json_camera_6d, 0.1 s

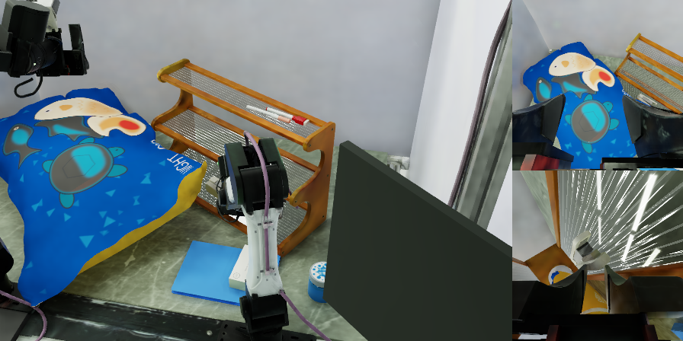R -71 77 1504, 6 10 99, -12 99 -10, 26. L -410 -231 1234, 10 -34 94, 99 1 -10, 87. Camera 1030, 0 -79 -61
{"right": {"position": [-0.071, 0.077, 1.504], "rotation": [0.991, 0.113, -0.075, -0.120, 0.988, -0.096], "gripper": 0.026}, "left": {"position": [-0.410, -0.231, 1.234], "rotation": [-0.024, -0.940, -0.339, 0.995, 0.010, -0.100], "gripper": 0.087}}

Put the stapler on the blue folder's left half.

{"right": {"position": [-0.069, 0.091, 1.491], "rotation": [0.990, 0.092, -0.103, -0.101, 0.992, -0.078], "gripper": 0.024}, "left": {"position": [-0.410, -0.231, 1.234], "rotation": [-0.025, -0.940, -0.340, 0.995, 0.010, -0.100], "gripper": 0.088}}
